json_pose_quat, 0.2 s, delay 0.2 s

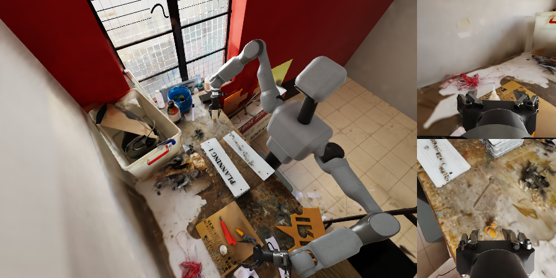R 232 -526 18, 19 32 -93, 86 -51 0, 54. L 653 326 149, 71 -57 -42, -63 -78 0, 88. Camera 762 227 1193, -27 -44 -86, -85 53 0
{"right": {"position": [0.232, -0.526, 0.018], "rotation": [0.093, -0.852, -0.488, -0.166], "gripper": 0.054}, "left": {"position": [0.653, 0.326, 0.149], "rotation": [0.179, 0.796, -0.279, 0.506], "gripper": 0.088}}

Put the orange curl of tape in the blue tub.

{"right": {"position": [0.232, -0.524, 0.015], "rotation": [0.096, -0.852, -0.488, -0.164], "gripper": 0.000}, "left": {"rotation": [0.178, 0.797, -0.279, 0.505], "gripper": 0.089}}
